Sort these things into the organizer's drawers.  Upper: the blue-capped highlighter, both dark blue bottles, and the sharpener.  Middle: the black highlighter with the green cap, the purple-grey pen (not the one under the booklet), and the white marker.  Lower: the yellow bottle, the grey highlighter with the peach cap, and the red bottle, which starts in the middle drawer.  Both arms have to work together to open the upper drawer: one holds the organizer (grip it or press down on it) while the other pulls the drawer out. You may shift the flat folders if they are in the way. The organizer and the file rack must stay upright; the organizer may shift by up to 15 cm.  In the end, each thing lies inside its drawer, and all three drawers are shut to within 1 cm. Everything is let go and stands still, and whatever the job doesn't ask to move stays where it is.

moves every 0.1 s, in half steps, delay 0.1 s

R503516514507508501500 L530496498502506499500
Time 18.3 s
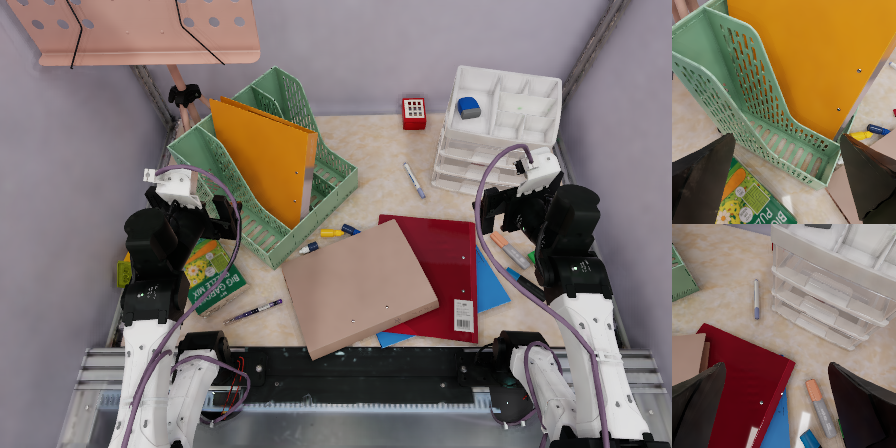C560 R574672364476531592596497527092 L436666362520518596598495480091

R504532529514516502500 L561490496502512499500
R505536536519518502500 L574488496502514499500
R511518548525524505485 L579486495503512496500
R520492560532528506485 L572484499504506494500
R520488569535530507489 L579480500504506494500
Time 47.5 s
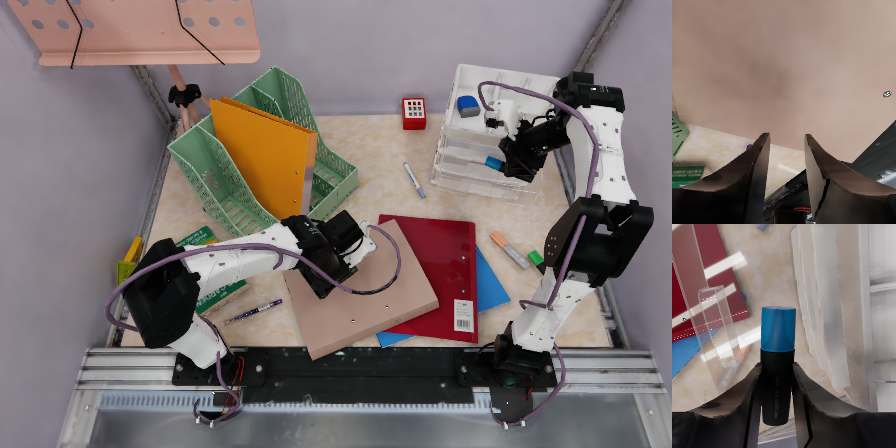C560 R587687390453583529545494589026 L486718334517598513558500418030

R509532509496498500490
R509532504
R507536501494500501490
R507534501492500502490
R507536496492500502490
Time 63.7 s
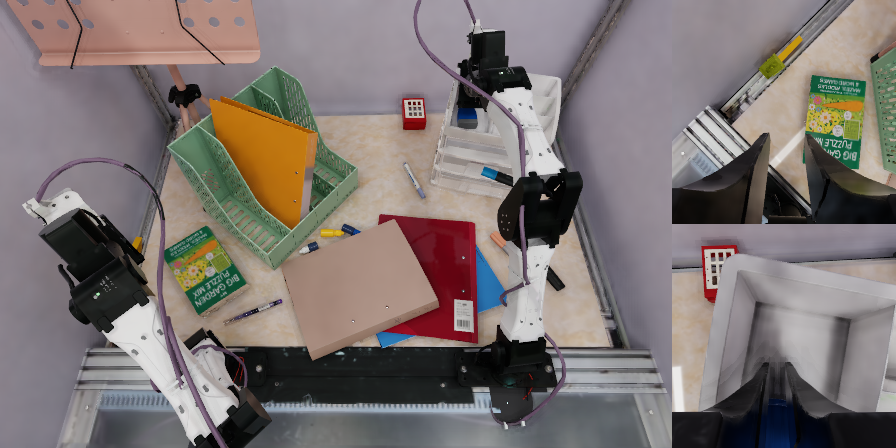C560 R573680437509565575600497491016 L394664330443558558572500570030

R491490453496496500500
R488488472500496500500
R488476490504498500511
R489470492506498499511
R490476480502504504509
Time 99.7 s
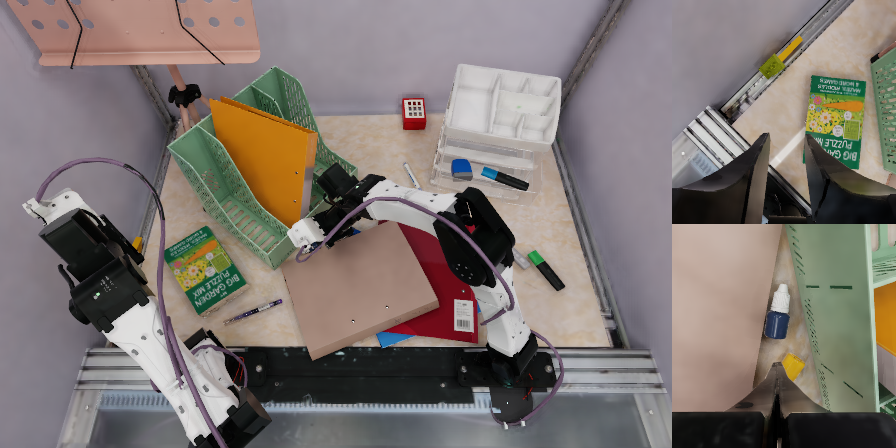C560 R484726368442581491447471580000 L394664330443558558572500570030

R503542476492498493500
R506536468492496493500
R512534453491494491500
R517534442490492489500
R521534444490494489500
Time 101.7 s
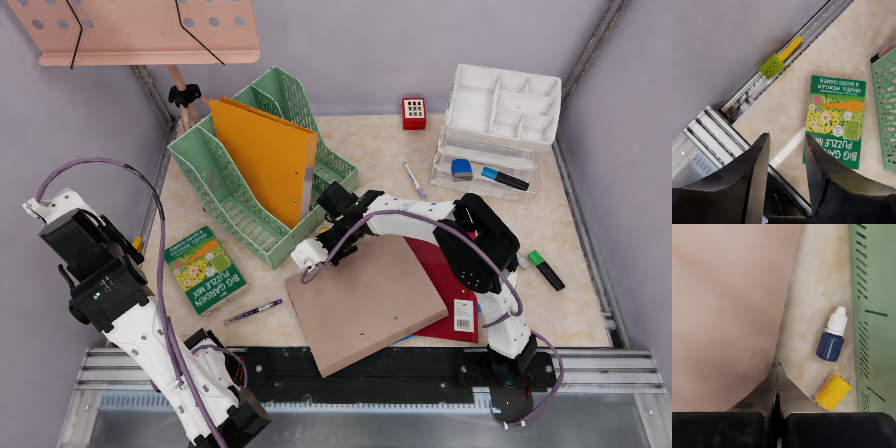C560 R487730357447583484441477578000 L394664330443558558572500570030

R512514485495500494500
R510508493495502496500
R507504496
R506504499
R504504500
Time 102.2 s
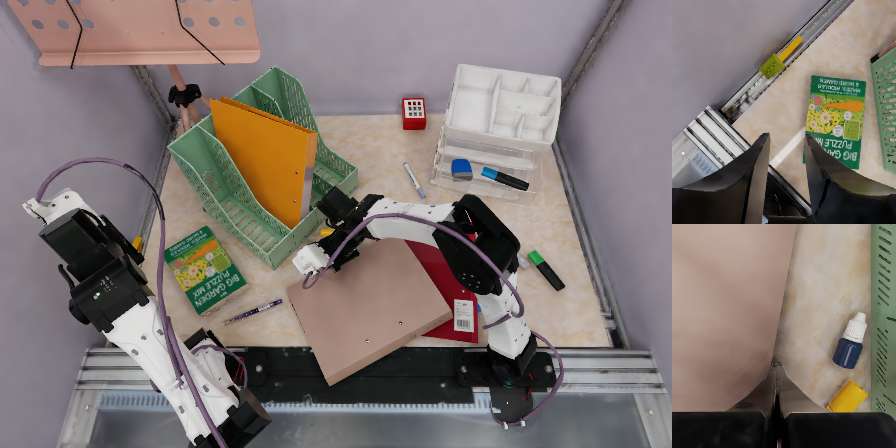C560 R488732354448584482440479578000 L394664330443558558572500570030

hold
hold
hold
R499494516501502502500
R498486530505506504500
R491470543506506508500
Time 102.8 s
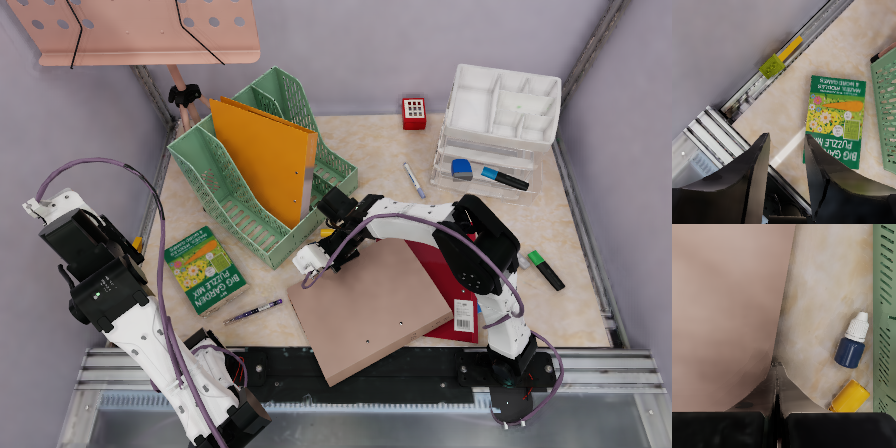C560 R488732354449584482441480578000 L394664330443558558572500570030

R485452553511506512500
R474434550518516518514
R459420543525524523506
R450430539525526523540
R448448538524524521535
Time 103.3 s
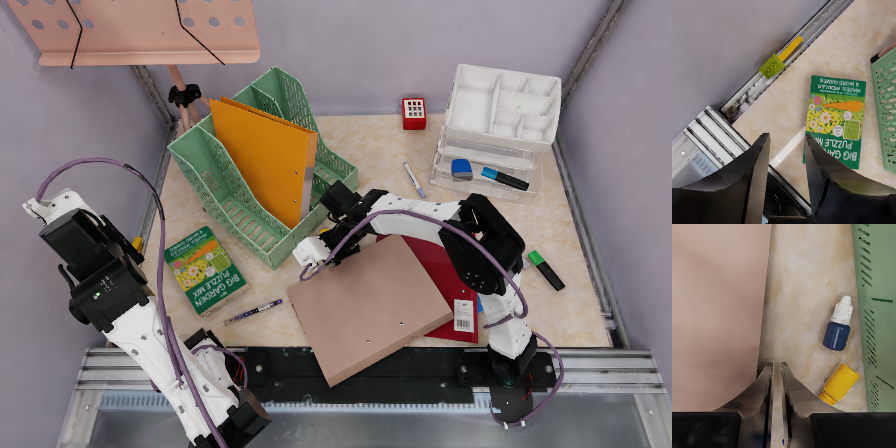C560 R488727357446583487447478582010 L394664330443558558572500570030

R449476536520518517531
R458494533517516511500
R463498533514516511500
R464502530514514509500
R463504528514512509500
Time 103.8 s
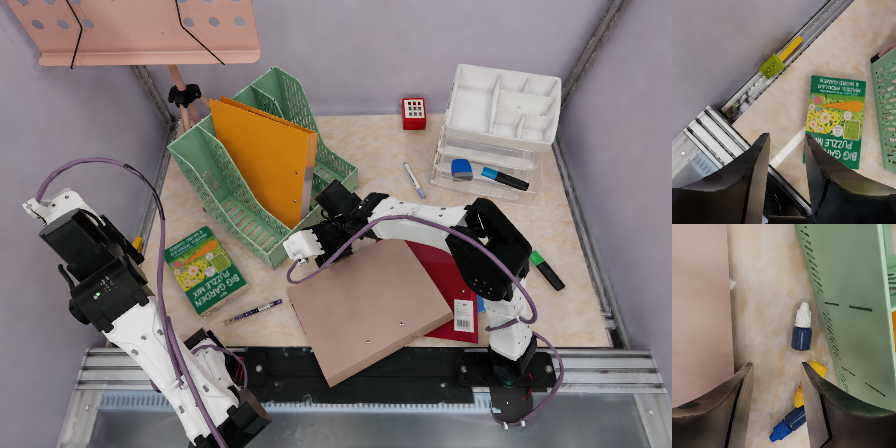C560 R483723360440580498457470585043 L394664330443558558572500570030

R465508527513512507500
R471510526512508505500
R476512524511506503500
R480510522511504503500
R480508522509504504500
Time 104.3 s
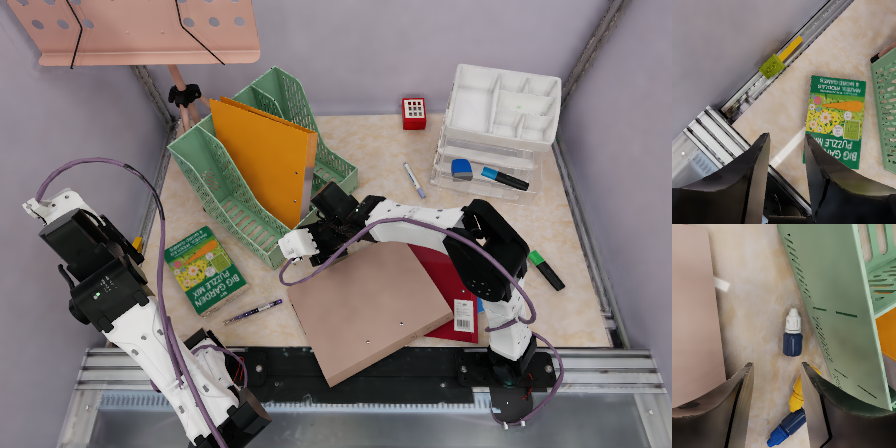C560 R481723361439579502461467586043 L394664330443558558572500570030

R479508520509502504500
R481508519509502504500
R482506518509502504500
R485500514506500504500
R489494510506500504500
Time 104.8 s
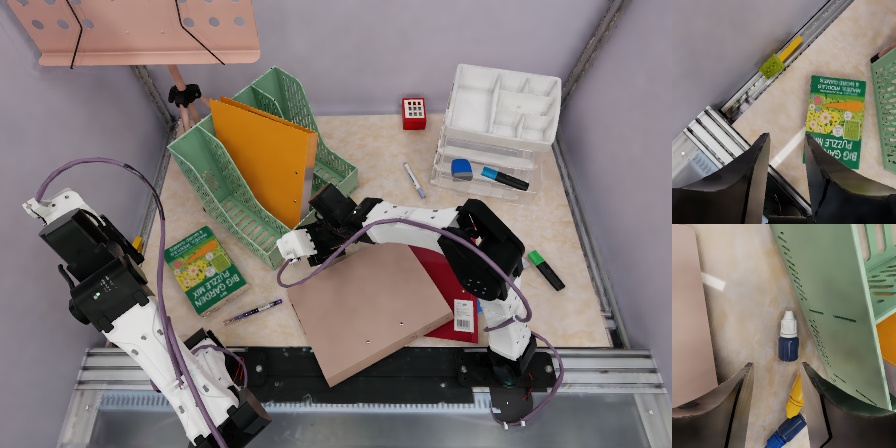C560 R479724362438579505462465586043 L394664330443558558572500570030

R494492505
R496492505
R498494501
R498494501
R500496500
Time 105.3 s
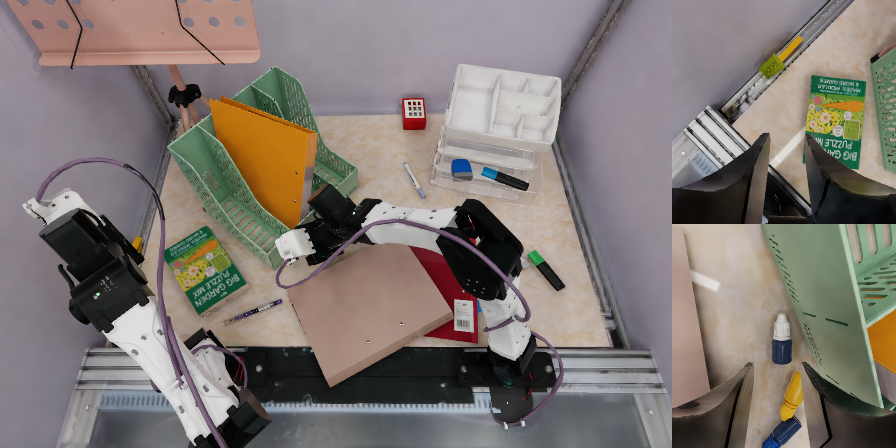C560 R478724363438578506463463585043 L394664330443558558572500570030

R498496501
R500496500
R500496500
R498496501
R500496500
R500496500
R498496501
R500496500
R500496500
R500496500
R500496500
R495500503
R492502506
R488506508498502501500
R493516508
R499528507495502498500
R504534507494502496500
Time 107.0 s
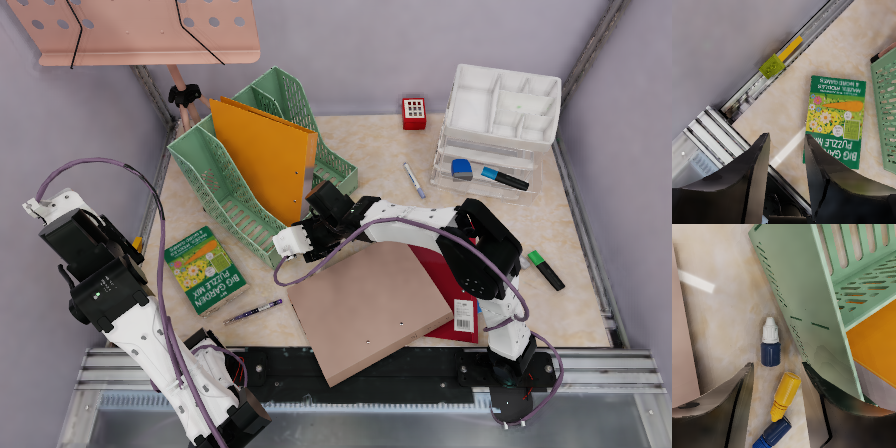C560 R476723364436577507463461585043 L394664330443558558572500570030

R503532510494504496500
R501528511495504498500
R501524511
R503526510495504498500
R501528511495504498500
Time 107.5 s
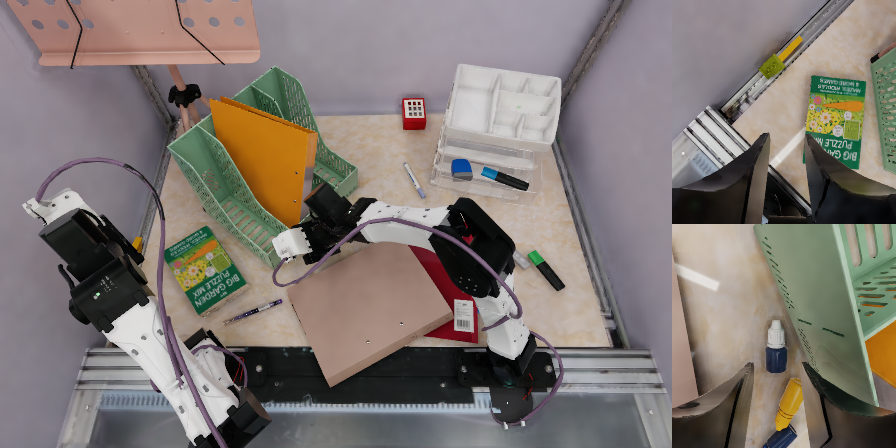C560 R476726365438578506462463585043 L394664330443558558572500570030

R500526513
R502528512495504498500
R502528512495504498500
R503526514496504497500
R504522512
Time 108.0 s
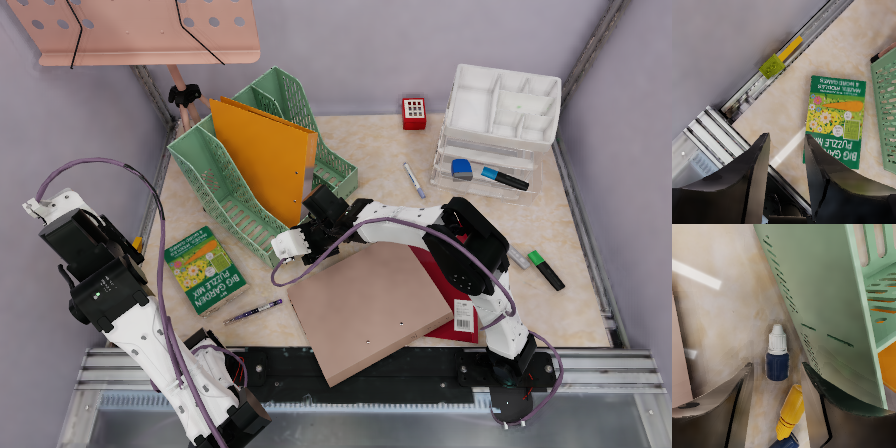C560 R476729365439579505462465585043 L394664330443558558572500570030

R505518511
R506518512497504499464
R506522512497504499464
R506522512497504499474
R506520512497504499488
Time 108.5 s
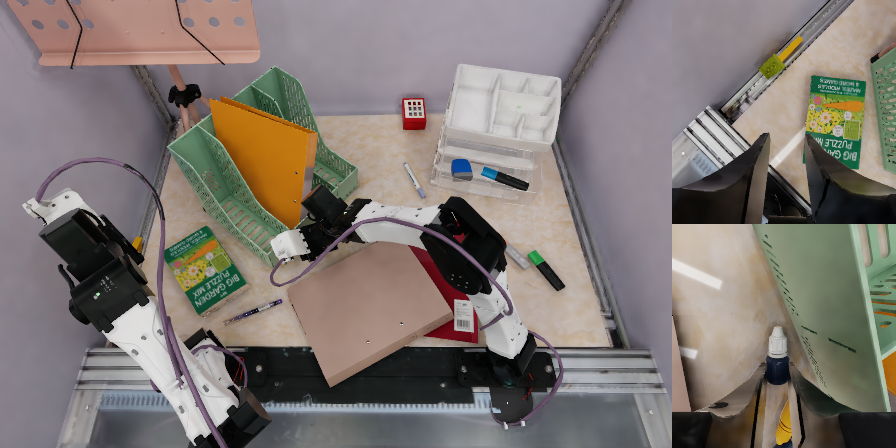C560 R475730365439579505462465585020 L394664330443558558572500570030

R506520512497504499488
R506520512497504499488
R508520512
R508520512
R507520510
R509520504
R509520500495502496490
R511520495495502494490
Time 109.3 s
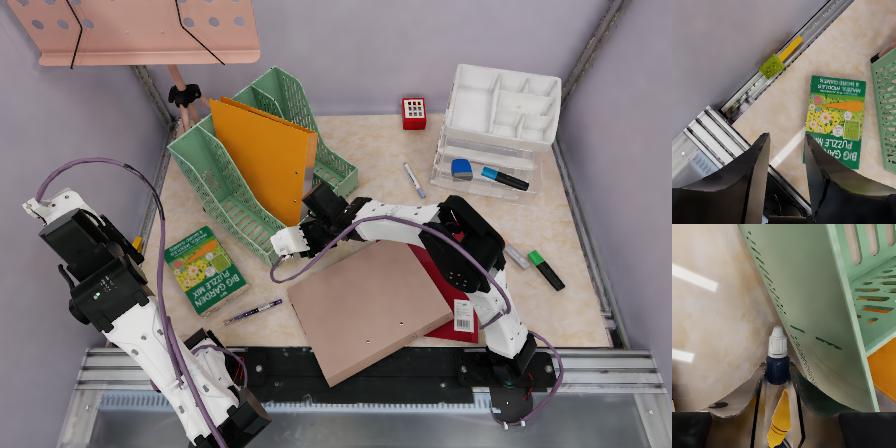C560 R474730368438578507463463585020 L394664330443558558572500570030

R512520492495502494490
R513520491495502494490
R513520491495502494490
R505498488495500496490
R497476486
R500462482497498499490
R502446477498498501490
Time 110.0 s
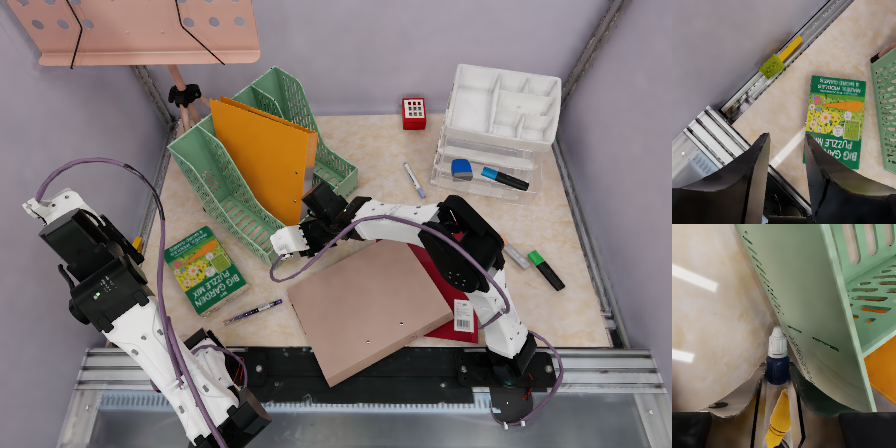C560 R474730368438578506463464586020 L394664330443558558572500570030

R499448480
R499448480
R499450485503498505490
R497450486503498505490
R495448487503498505490
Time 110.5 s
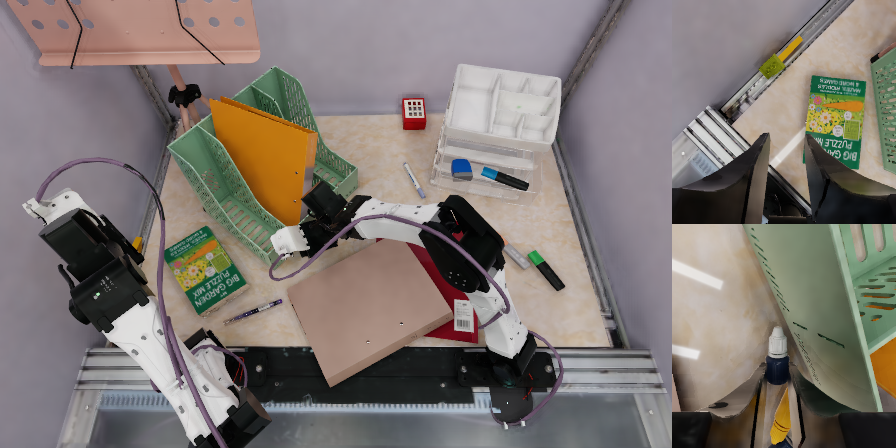C560 R475730367439579505463466586020 L394664330443558558572500570030

R495450487503498505490
R495450489505498506490
R488452495507498510490
R487468497506498508490
R492492497
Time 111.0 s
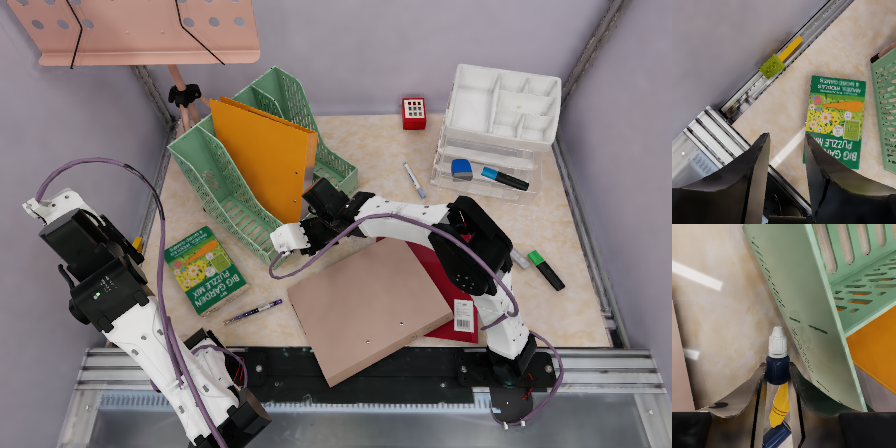C560 R476723366438578506464464586020 L394664330443558558572500570030

R497510499
R498516501
R498514501
R499512503
R499512503
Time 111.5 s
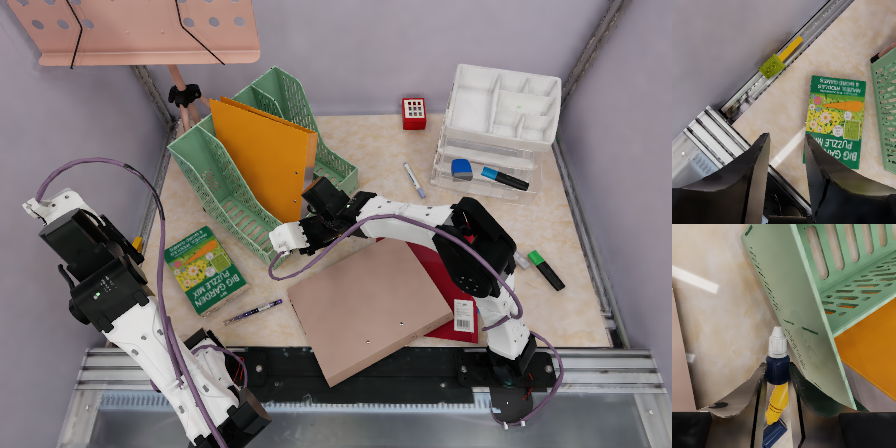C560 R475722366437577507464463585020 L394664330443558558572500570030

R500512500
R502514499
R502512499
R502512499
R502510499
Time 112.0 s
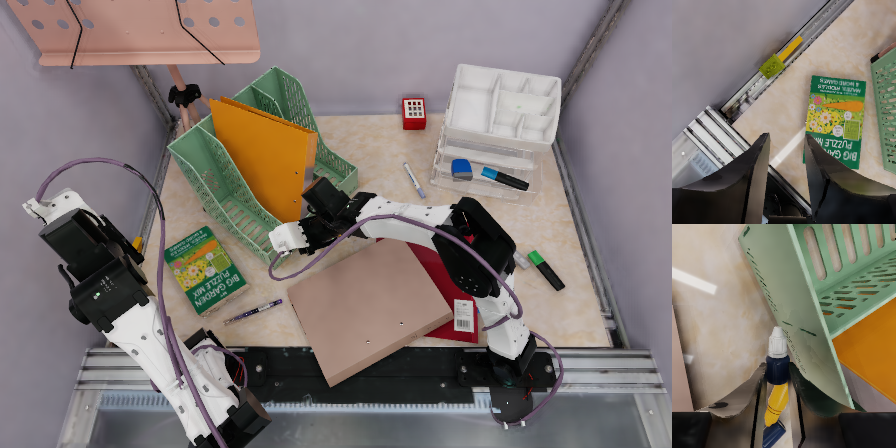C560 R475722366437577507464463585020 L394664330443558558572500570030

R502506499
hold
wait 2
R514486502
R529472503500504500490
R564446503499508498490
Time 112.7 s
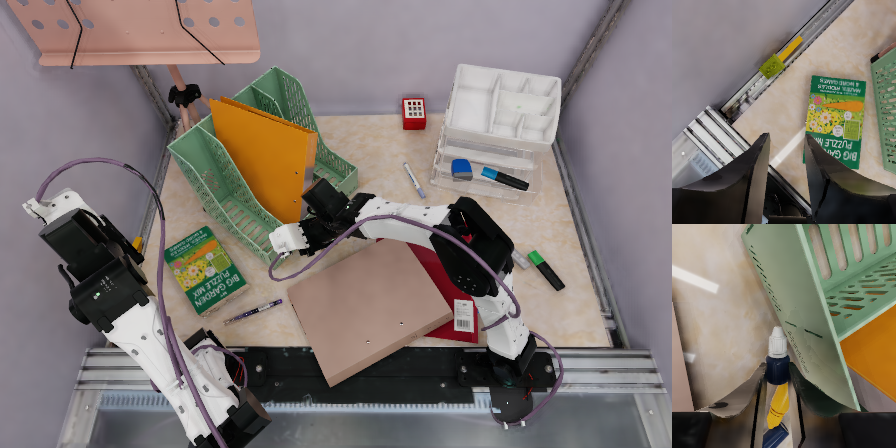C560 R475724366437578506463464586020 L394664330443558558572500570030

R593416502498510496490
R617382509499516498490
R589392515503512501490
R595402510502512499490
R604422501496510493490
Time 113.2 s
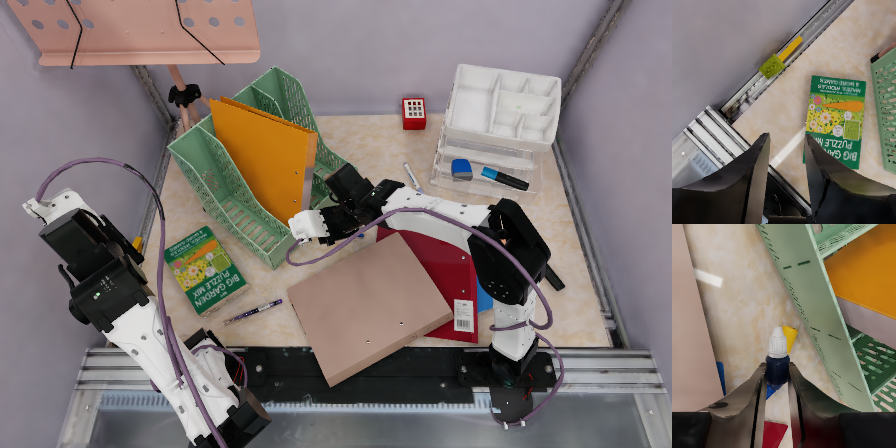C560 R489711367439578510470465589020 L394664330443558558572500570030

R627420498492514488490
R640402505492518488490
R639388507493518490490
R631382509495516491490
R624376513496516493490
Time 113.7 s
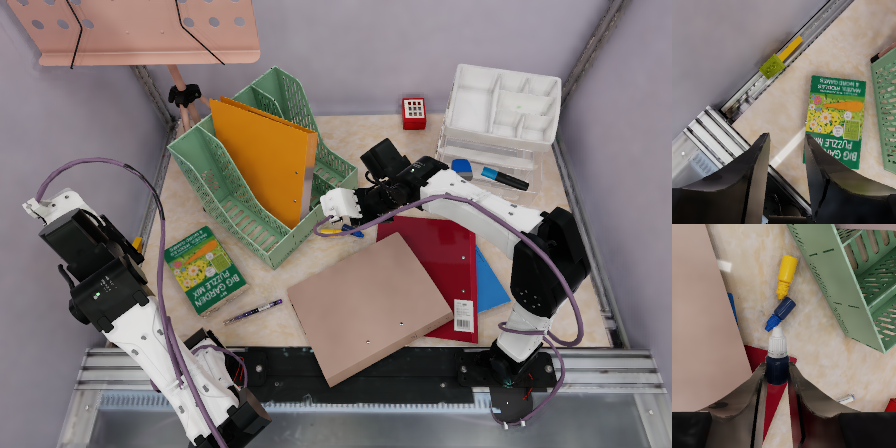C560 R510699369446583513479471593020 L394664330443558558572500570030

R624376513496514493490
R625378512496514493490
R628384513494514492490
R630394512492512493490
R621422507489510492490
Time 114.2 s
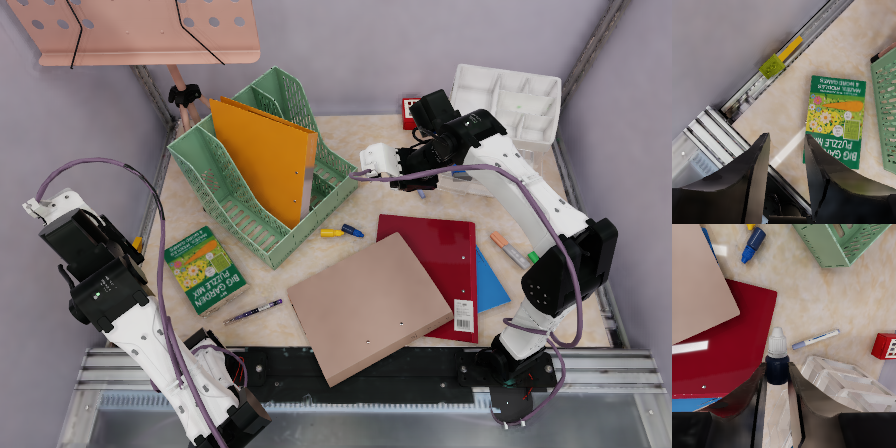C560 R532678378451585521492471595020 L394664330443558558572500570030

R607456503485508492490
R596478498483504493490
R562486490487500496490
R563490497490500498490
R567498499492502497490
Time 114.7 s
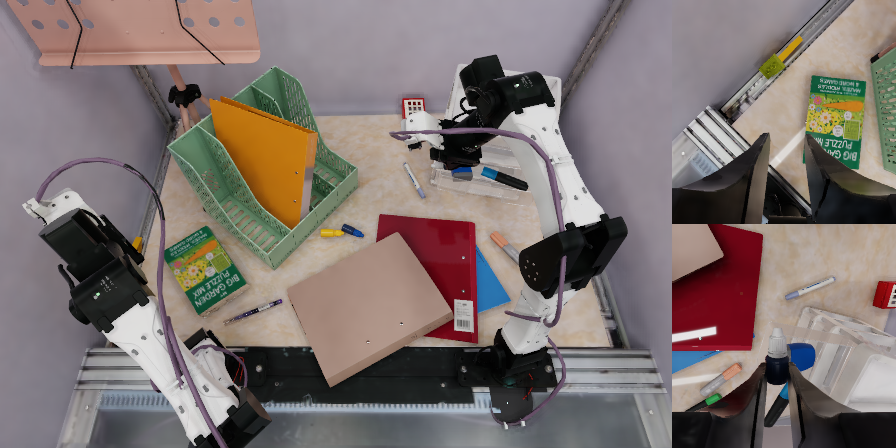C560 R551671383458588522499476597020 L394664330443558558572500570030

R582502510494504496490
R565500509496504497490
R560508507495504496490
R559516506495504496490
R573528510494506492490
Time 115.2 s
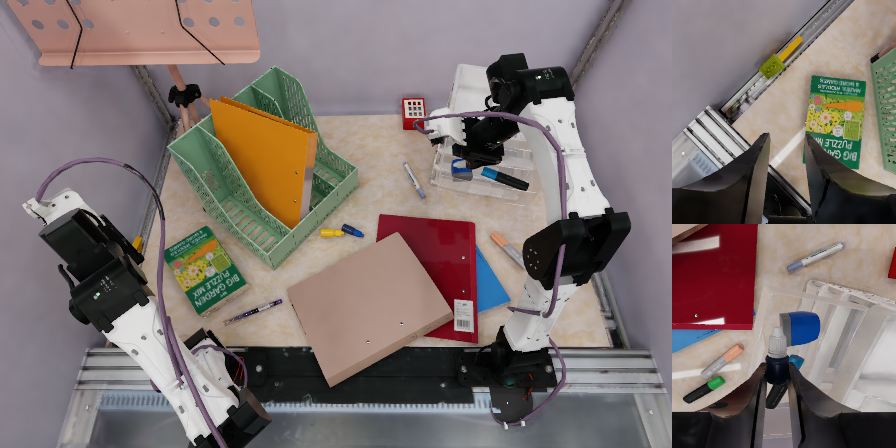C560 R563674385462590520504480598020 L394664330443558558572500570030

R566526506495506494490
R558542504489504492490
R546550501487502493490
R544552502486502491490
R544548502487504493490
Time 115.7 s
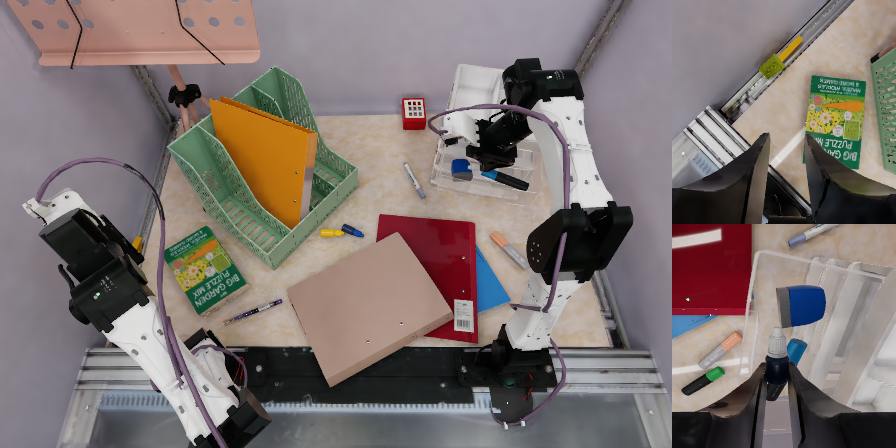C560 R572680387465592518508484598020 L394664330443558558572500570030

R534540500487502493490
R523532497489500497490
R517530494489498497490
R513526491489498497490
R513524491490498498490
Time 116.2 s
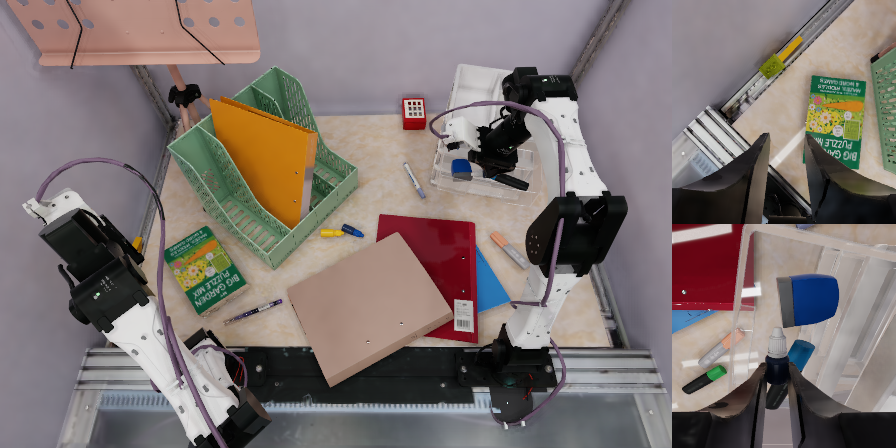C560 R575687388467594512509490599020 L394664330443558558572500570030

R513522491490500498490
R513522491490500498490
R514522488488500499490
R514518488490500498490
R514512488492500497490
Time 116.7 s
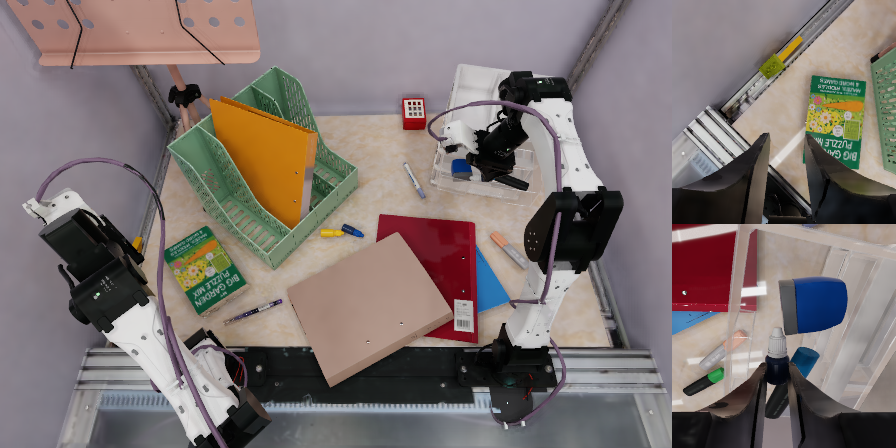C560 R576691389467594509509493599020 L394664330443558558572500570030

R514508488493500499490
R512504489
R512504489
R512502489
R512502489
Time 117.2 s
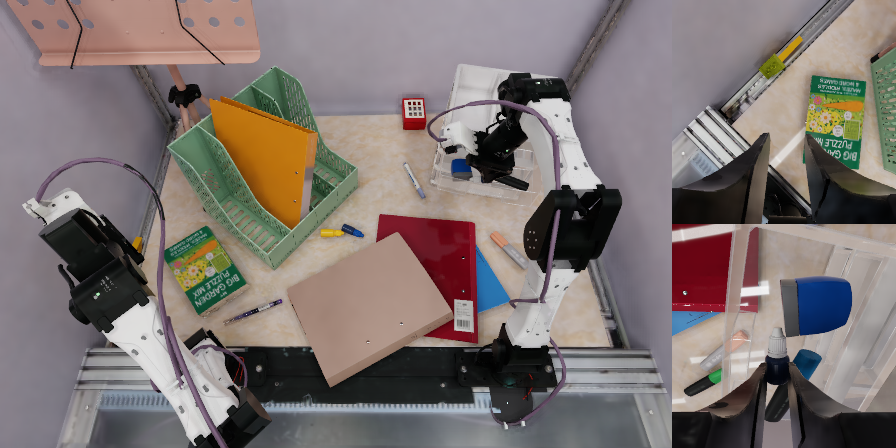C560 R576692389467594508509495599020 L394664330443558558572500570030

R507500492
R503500492
R501498493
R500498496
hold
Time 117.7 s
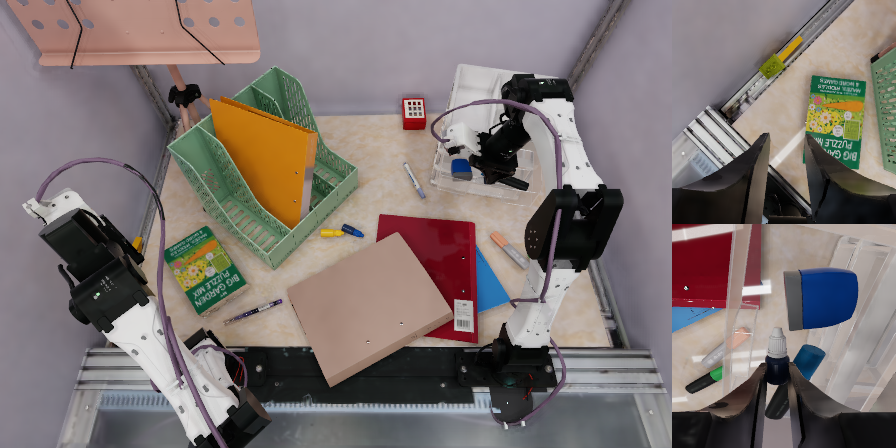C560 R577692388468594507509496600020 L394664330443558558572500570030

hold
hold
hold
hold
R499498503
hold
R499498503
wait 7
R499498503502500499514
R499498503502500499513
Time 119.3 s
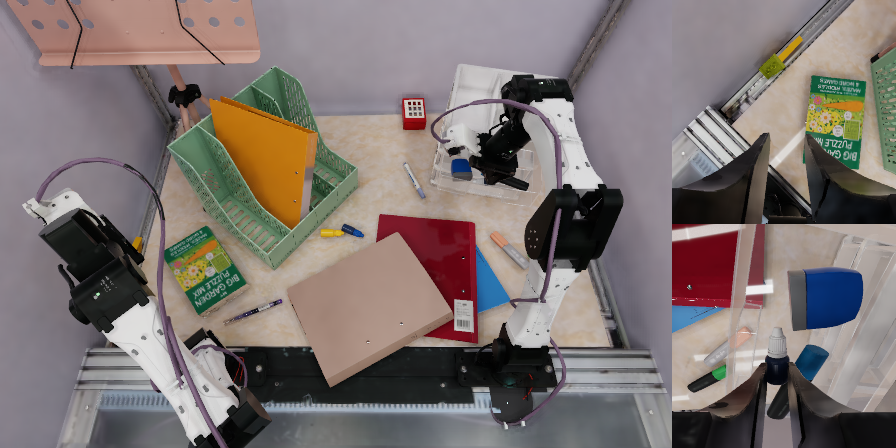C560 R577692387468594506509497600020 L394664330443558558572500570030

R498498501502498499511
hold
hold
hold
hold
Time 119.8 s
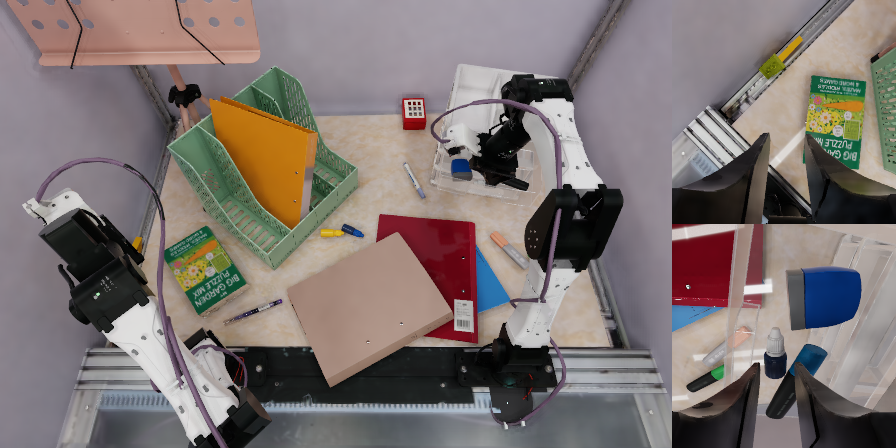C560 R578692388468595506509496600032 L394664330443558558572500570030

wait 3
R494476501507500501500
R488454504513500503500
R478426514519504506500
R466400522525506510500
R438384523523510519500
R413386518516514528500
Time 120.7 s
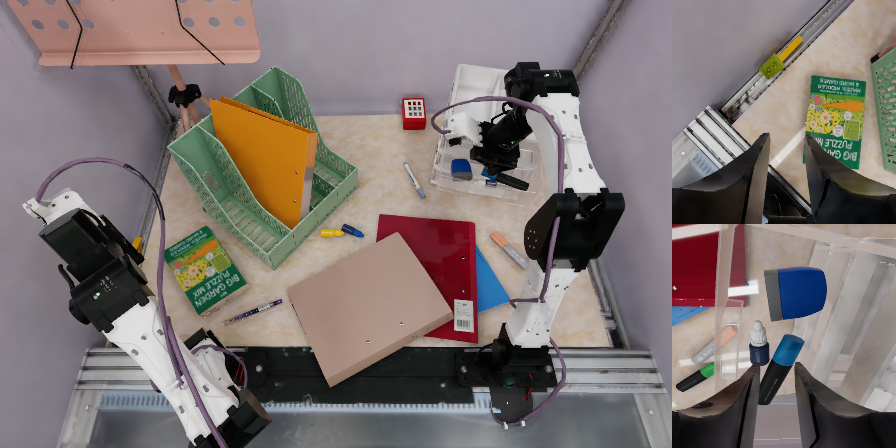C560 R576684392468593516510486599032 L394664330443558558572500570030

R392422504506514533500
R383468495493512535500
R384508485482510534500
R389524485482510532505
R393536488485508528505
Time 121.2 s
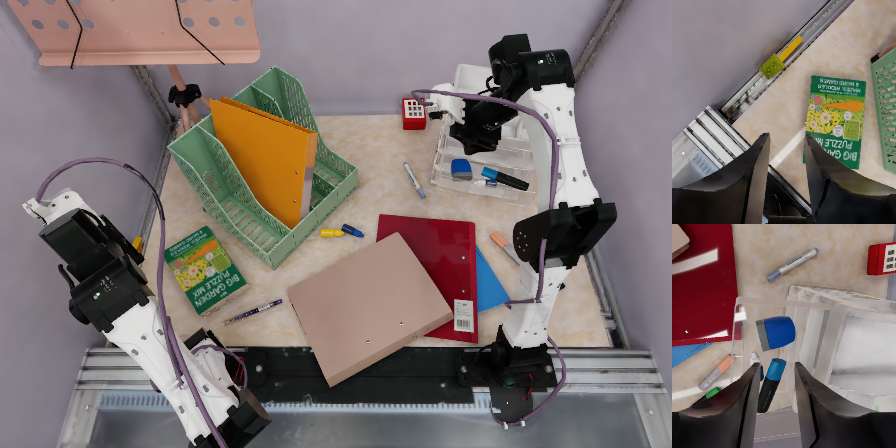C560 R559669393457587525516480597033 L394664330443558558572500570030

R393540485487508527500
R419514492498506523500
R424504492504508525500
R423508490505508527500
R411526485503506528500
